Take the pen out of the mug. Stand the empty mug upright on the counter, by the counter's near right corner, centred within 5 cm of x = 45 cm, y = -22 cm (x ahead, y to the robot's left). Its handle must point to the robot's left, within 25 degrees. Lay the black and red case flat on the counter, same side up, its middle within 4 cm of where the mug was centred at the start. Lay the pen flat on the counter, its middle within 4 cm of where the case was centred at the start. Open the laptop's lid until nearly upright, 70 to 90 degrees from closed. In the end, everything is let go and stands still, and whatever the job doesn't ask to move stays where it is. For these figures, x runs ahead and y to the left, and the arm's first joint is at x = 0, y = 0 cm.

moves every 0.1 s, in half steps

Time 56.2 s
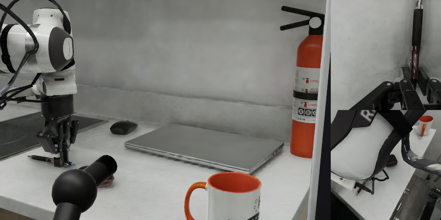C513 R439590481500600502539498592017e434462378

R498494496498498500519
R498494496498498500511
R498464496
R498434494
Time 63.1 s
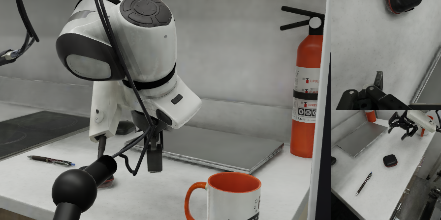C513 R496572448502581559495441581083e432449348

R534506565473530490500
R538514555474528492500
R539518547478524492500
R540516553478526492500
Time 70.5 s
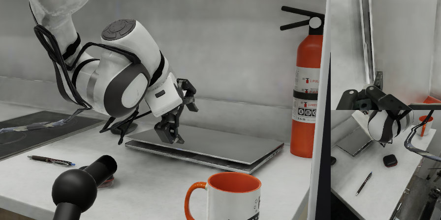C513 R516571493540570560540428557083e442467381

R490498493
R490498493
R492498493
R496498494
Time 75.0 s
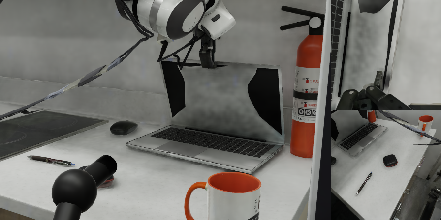C513 R536529529525561575518421558083e460478383

R543500545
R530504526
R514504501
R503502484
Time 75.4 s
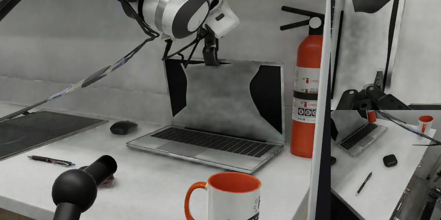C513 R537529532525560576518420557083e461481385

R498500474
R494500466
R493500461
R495498460
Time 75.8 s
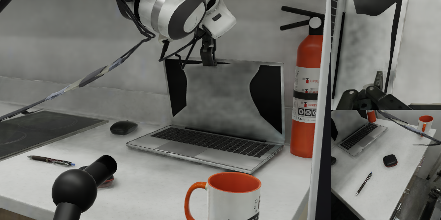C513 R535528530525559577517419557083e461478383

R495500462
R497500464
R496500466
R496500468
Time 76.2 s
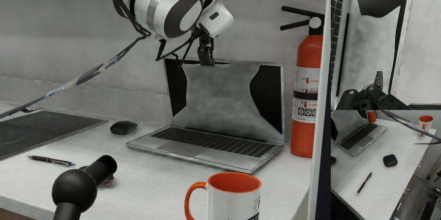C513 R534528527525559576517419557083e460475381

R500502472
R504502478
R507502482
R509502485
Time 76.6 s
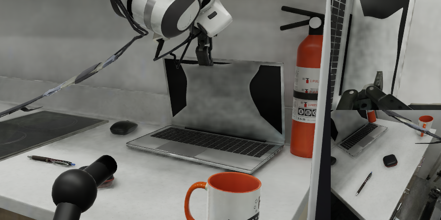C513 R533528525525560576517420557083e459474380

R509502487
R509502489
R509500491
R507500492
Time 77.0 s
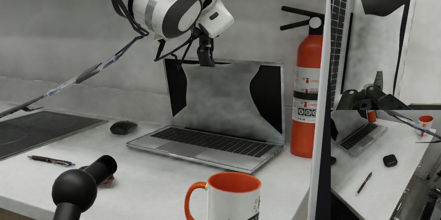C513 R534528524525560576518420557083e459473379

hold
hold
hold
hold
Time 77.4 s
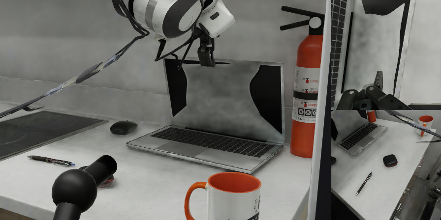C513 R534528524525560576518420557083e460473378

hold
hold
hold
hold
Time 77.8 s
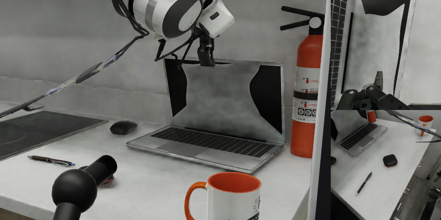C513 R534528524525560576518420557083e460473378

hold
hold
hold
hold
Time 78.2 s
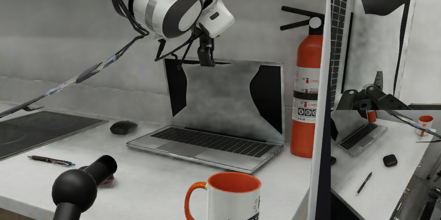C513 R534528524525560576518420557083e460473378

hold
hold
hold
hold
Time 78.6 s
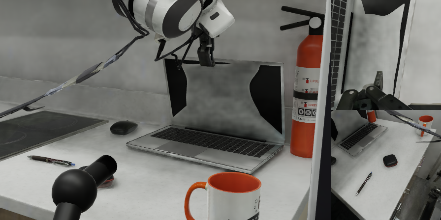C513 R534528524525560576518420557083e460473378

done
